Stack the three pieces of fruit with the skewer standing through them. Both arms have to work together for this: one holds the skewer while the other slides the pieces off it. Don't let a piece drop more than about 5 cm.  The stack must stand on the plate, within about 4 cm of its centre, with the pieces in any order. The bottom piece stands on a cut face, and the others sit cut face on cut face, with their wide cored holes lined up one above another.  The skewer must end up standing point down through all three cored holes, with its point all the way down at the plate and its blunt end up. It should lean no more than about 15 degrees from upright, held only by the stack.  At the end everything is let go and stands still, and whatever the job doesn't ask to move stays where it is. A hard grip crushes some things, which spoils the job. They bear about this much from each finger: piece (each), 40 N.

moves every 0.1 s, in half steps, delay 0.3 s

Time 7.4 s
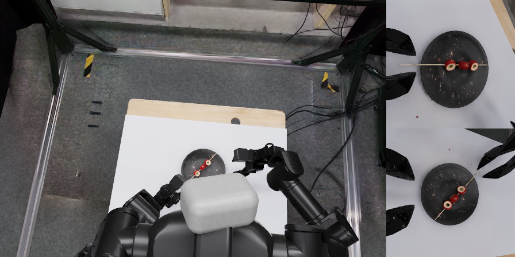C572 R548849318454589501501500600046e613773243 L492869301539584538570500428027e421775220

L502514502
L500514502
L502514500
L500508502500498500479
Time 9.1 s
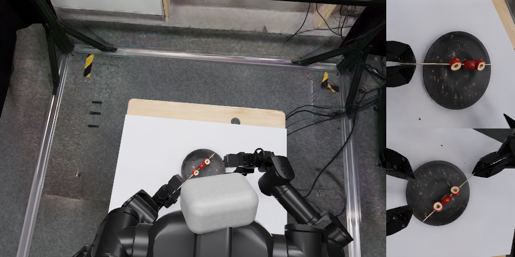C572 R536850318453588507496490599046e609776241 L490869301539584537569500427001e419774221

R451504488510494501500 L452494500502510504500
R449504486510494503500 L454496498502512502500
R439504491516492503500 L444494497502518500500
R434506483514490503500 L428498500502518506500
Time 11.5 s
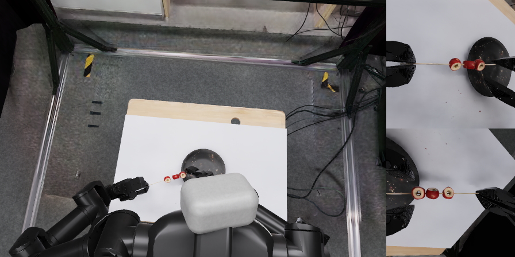C572 R496857311442575532476447581046e596783236 L454863302549585522529508405001e390749233

R492510503
R486518505498500498500
R487516507
R489512509498500498495
R493512507498500498495
R490512505
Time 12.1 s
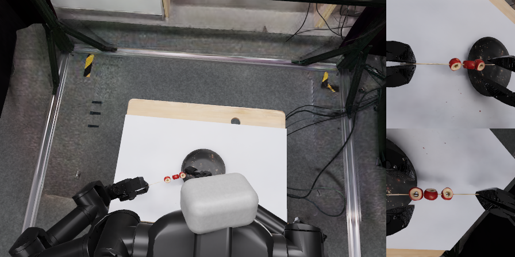C572 R494859311442575531476448582046e594783237 L454863301549584522529508405001e390749233

R492512505
R492510505498500500500
R494506504498500500478
R496502504498500500478
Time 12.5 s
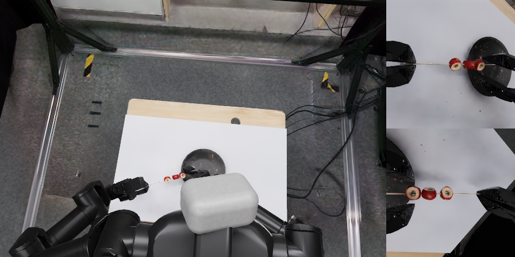C572 R492861312443576530475449582041e591784239 L454863301549585522529508405001e390749233

R500500500500500500483
R500500500500500500491
R500500500500500500491
R500500500500500500491
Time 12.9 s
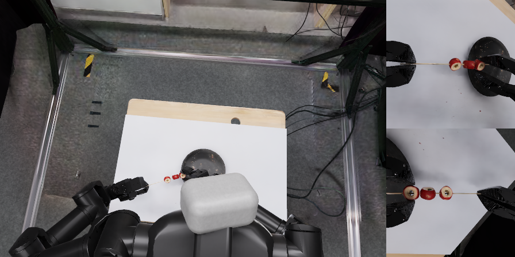C572 R491863313443577530475450583029e590784240 L454864301549585522529508405001e390749233

R512500503488500497490 L500500498
R523500506475500494490 L498500498
R542496523475502492490 L494500500
R559498529475502490490 L488500501
R571504532475504488490 L484504497
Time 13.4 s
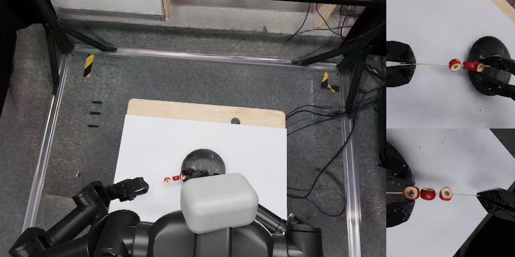C572 R492863312444579524474456586028e590784241 L454863301549584522529508405001e390749233

R579508538475504486490 L478506496
R585510539475506484490 L472510496
R588510543475506484490 L468512497500498506500
R580522540475506484490 L464514497499498508500
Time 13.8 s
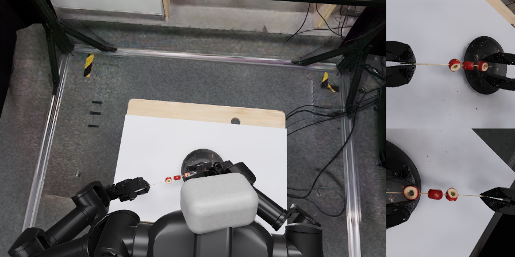C572 R498861313446584506470474592028e590783249 L456862301551583522528508404001e390748232

R571534534475506484490 L463516495499498508500
R529530516486502495508 L492502501
R515528511
R514528505
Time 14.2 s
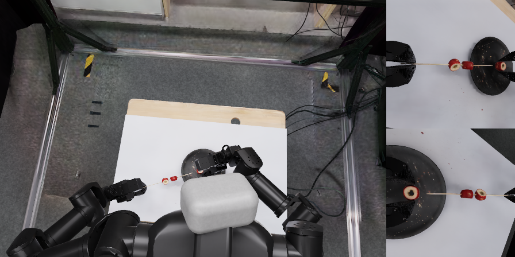C572 R512865318455589490471496595028e591781257 L451863300549584522529508405001e389747232

R508516503
R504514504
R502514502
R502516502e501494512 L498500500
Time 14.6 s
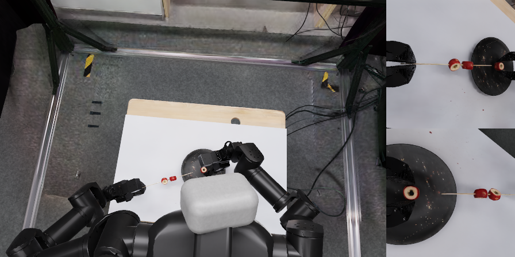C572 R516870319456589487471500596029e589780261 L451864300549584522529508405001e389747232

R500514502e503494514
R506510503
R506508502
R504510502
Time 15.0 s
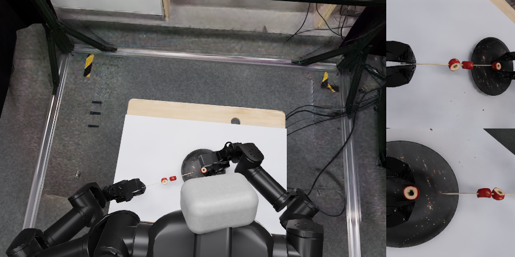C572 R516873319455588487471500596029e589780262 L451864300549584522529509405001e389747232

R504508500500500500514
hold
R500500500500500500514
R500498500500500500508
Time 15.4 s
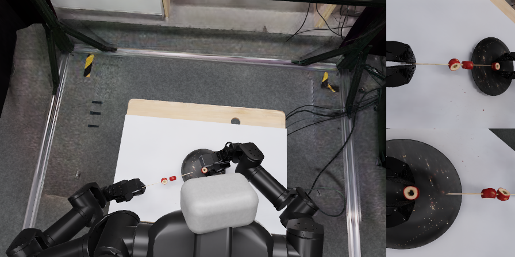C572 R517874319456589487471500596030e589779263 L451864300549584522529509405001e389747232

hold
hold
hold
hold
